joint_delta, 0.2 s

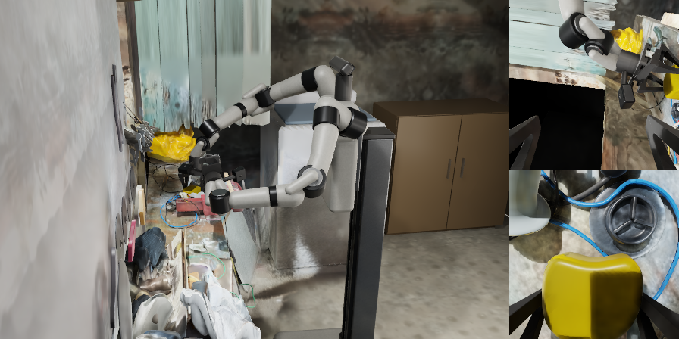R joints -64 28 -68 -74 31 48 -40, 530 -118 34, 12 24 -96, 89 -46 0, 72. L joints -25 38 -17 -79 -40 -80 2, 471 103 204, 11 -99 9, -10 -10 -99, 89. Camera 500 1795 814, -10 -93 -34, -99 11 0

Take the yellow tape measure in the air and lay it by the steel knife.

R500500500500500500500513 L500500500500500500500501
